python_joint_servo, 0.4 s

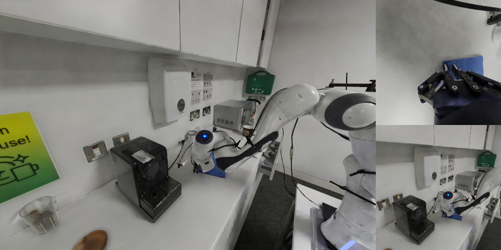R joints 22 26 0 -105 -41 136 -151, 663 185 22, 36 -36 -86, 31 -82 47, 20. Camera 287 705 545, 61 -71 -36, -76 -65 0
arm.servo_j([0.385, 0.450, 0.007, -1.838, -0.719, 2.374, -2.641])
arm.gripper.move(0.020)

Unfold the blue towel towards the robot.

arm.servo_j([0.377, 0.434, 0.015, -1.841, -0.706, 2.365, -2.651])
arm.gripper.move(0.000)
